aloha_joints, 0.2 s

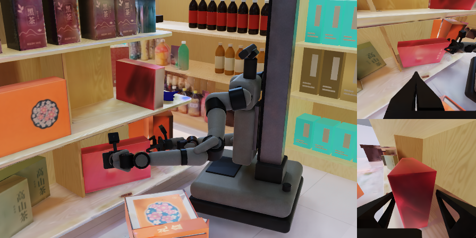R joints 19 5 -27 -102 -9 -5 -16, 528 101 160, 76 66 0, 66 -76 -1, 89. L joints 15 63 35 -86 44 3 -80, 486 476 272, 62 -70 -34, -75 -66 0, 0. Torso joints 45. Base. Camera -379 1757 1002, 38 -86 -34, -92 -40 0
[0.259, 1.091, 0.618, -1.494, 0.771, 0.053, -1.404, 0.00, 0.326, 0.087, -0.480, -1.783, -0.150, -0.085, -0.278, 0.99, 0.045, 0.000, 0.000, 0.000]

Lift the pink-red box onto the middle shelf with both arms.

[0.259, 1.091, 0.618, -1.494, 0.771, 0.053, -1.403, 0.00, 0.302, 0.087, -0.469, -1.755, -0.135, -0.103, -0.323, 0.99, 0.045, 0.000, 0.000, 0.000]
